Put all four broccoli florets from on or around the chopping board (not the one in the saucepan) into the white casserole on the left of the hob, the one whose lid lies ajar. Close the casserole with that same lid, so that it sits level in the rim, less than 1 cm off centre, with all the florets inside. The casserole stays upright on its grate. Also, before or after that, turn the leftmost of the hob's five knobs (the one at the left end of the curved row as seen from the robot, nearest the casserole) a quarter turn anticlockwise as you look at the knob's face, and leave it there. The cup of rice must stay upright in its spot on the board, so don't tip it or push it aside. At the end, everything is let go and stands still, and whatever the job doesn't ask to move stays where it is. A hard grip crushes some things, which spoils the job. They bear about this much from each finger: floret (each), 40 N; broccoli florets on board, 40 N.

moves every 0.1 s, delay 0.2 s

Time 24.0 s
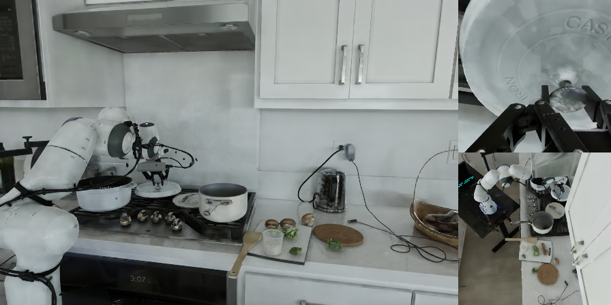C510 R410606620503592538400503500038e399527477

R500500500500500500528
R500508497498500500520
R499521495497500500512
R499526495496500500500
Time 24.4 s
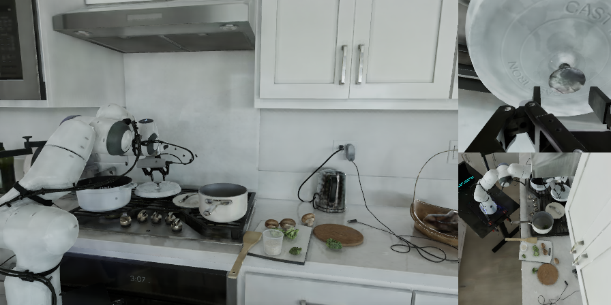C510 R410600621504591542400504500063e399525476

R500522498
R501512502
R502504504
R502498505
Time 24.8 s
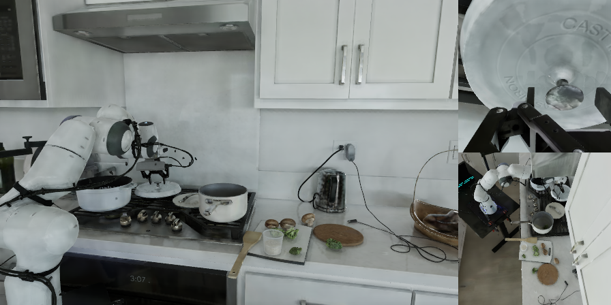C510 R409607619503593538400503499066e399526476

R503496505
R502496505
R501498503
R499494500
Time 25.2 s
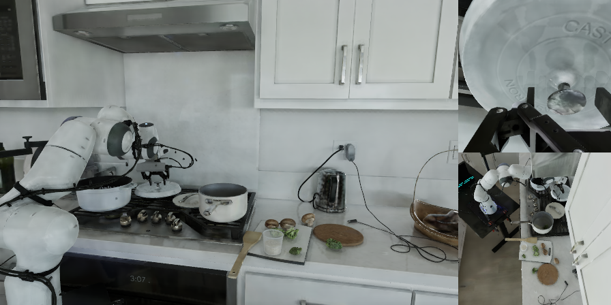C510 R410606619503592538400504500066e399526477

R498489496
R498472488
R498455479
R501438465
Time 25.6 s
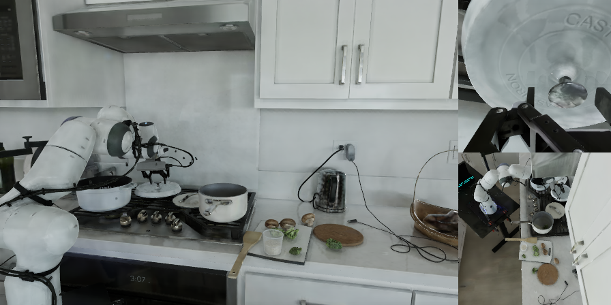C510 R410605620504592539400504500066e399526476

R503428453
R512436441497503503500
R519448433496506504500
R534469426494509505500
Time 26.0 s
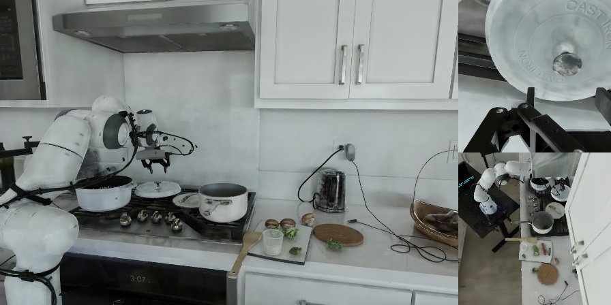C510 R413584615506591541400506502066e398517469

R545485421494512506500
R553498419494514507500
R558504418494515507500
R559505417494515507495
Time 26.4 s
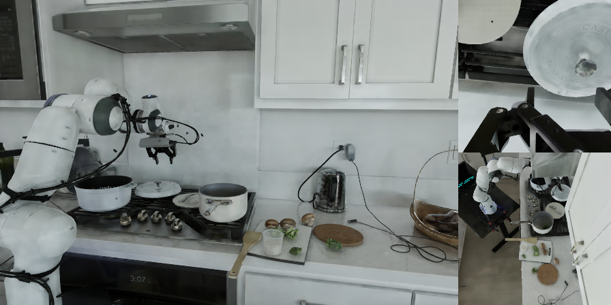C510 R428575598508593537401503514066e399507457

R558504418494515507495
R556503419495515506495
R555502421495515506500
R553502423495514507500
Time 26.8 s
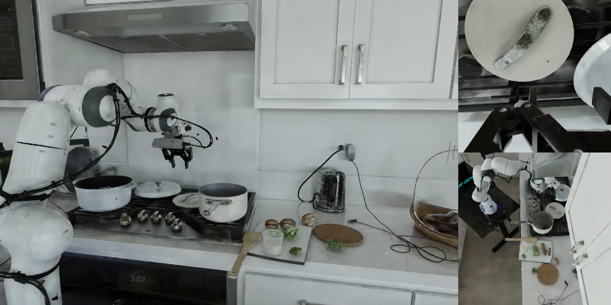C510 R451576578510595530405500532061e401502447

R553502424496514507500
R553502426496514507500
R553502428496514507500
R553502430497513507500
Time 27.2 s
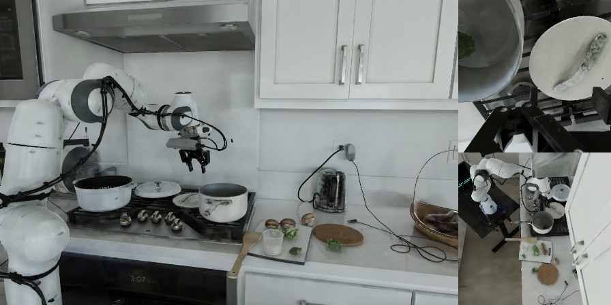C510 R470576560512596524411499546060e403499441

R553502432497513507500
R553501433497513507495
R554500435497513508495
R556501439498513508495
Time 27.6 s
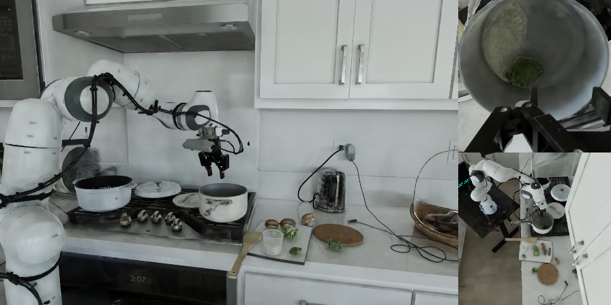C510 R494577536512598516423499563058e407499436

R558504442498513508500
R560512446498513507500
R561518448498513507500
R562525450499513507500
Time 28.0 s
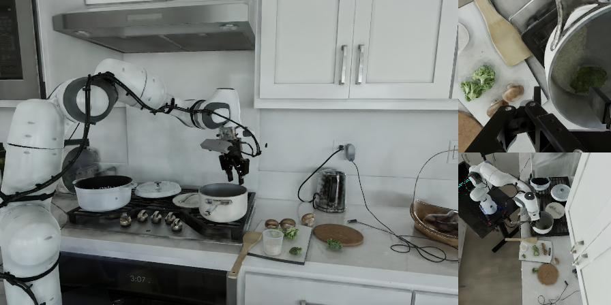C510 R511576517510599510434499575053e411500434

R562530451499513508500
R562535453499514508500
R561538454499514507500
R558539459499513507495
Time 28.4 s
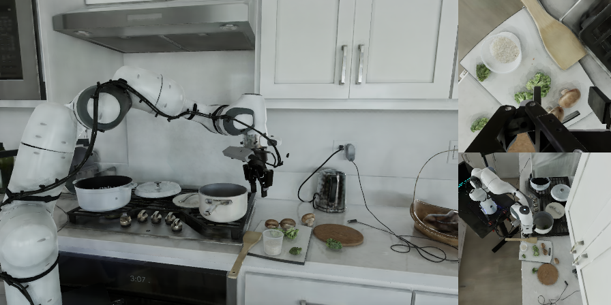C510 R531583498508600505447500585053e421505436

R555538462499513506495
R547532470500512506500
R540526477501510505500
R528518487502507504500
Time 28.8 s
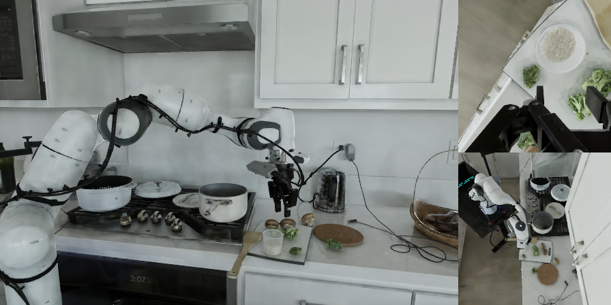C510 R549594482504600499460502592048e434515438

R519511494502505504500
R509505501503503503500
R503501504503502503500
R500499505504501503500
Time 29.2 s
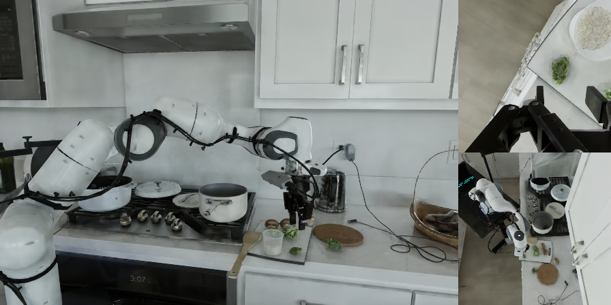C510 R559601475502600497467504594048e443524438

R498499505504501503500
R497500504504501503500
R497501503504501503500
R497501502503500502500
